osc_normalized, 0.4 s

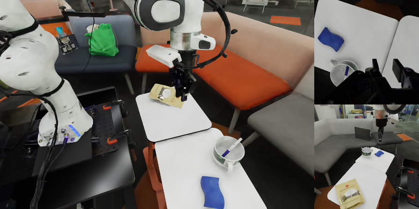R 424 -156 320, -9 -17 -98, -18 97 -16, 30. Camera 218 -551 699, 20 70 -69, 95 -32 -5

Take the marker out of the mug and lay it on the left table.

[0.173, -0.124, -0.184, 0.037, -0.027, -0.009, 0.32]
